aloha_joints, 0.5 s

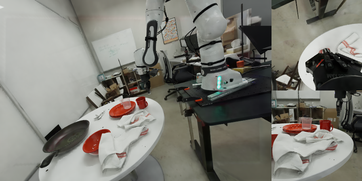R joints -18 12 1 -150 -6 164 5, 422 -117 123, 2 -2 -100, 27 96 -2, 3. Camera 354 685 428, 20 -93 -30, -95 -11 -30
[-0.310, 0.203, 0.026, -2.621, -0.101, 2.855, 0.084, 0.04]

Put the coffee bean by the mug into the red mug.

[-0.314, 0.326, 0.047, -2.404, -0.060, 2.737, 0.117, 0.00]
